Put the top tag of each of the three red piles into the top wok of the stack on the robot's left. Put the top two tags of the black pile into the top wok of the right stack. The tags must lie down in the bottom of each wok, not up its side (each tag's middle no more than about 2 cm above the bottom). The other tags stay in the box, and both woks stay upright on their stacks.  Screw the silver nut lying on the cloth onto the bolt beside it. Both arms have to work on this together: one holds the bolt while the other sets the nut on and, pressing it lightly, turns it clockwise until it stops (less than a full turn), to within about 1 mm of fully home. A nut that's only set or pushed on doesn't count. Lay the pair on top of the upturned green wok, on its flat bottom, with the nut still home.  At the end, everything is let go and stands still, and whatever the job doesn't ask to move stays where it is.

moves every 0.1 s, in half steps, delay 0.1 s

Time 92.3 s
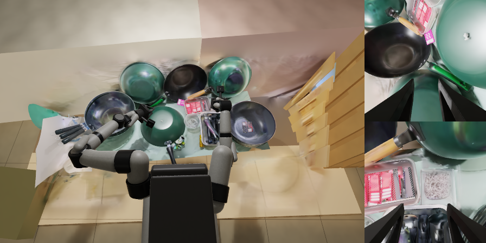C562 R559793441500580559600499500055e559761334 L458775414560558556459582460032e399705319

R452510523502496504500
R457510523500496503500
R450516529502494501500
R434520533500492503500
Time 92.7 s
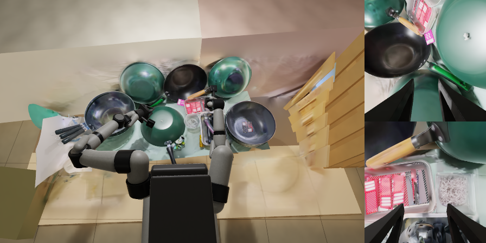C562 R549797445496581559600501504055e553760338 L458775414560558556459582460032e399705319

R456510521
R467516523502498501500
R459532527500496500500
R444546523499492502500
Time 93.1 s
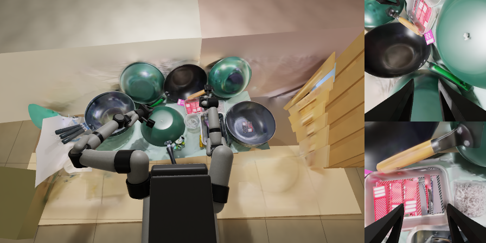C562 R542802449494581559600502506055e549758341 L458775414560558556459582460032e399705319

R462522516500494503500e471494511
R483520512e475498506
R487530510
R489540504
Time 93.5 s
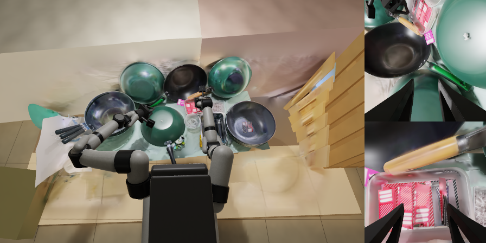C562 R534810452492581558599503510055e544756344 L458775414560558556459582460032e399705319

R495530504
R498520506
R498514506
R499510507
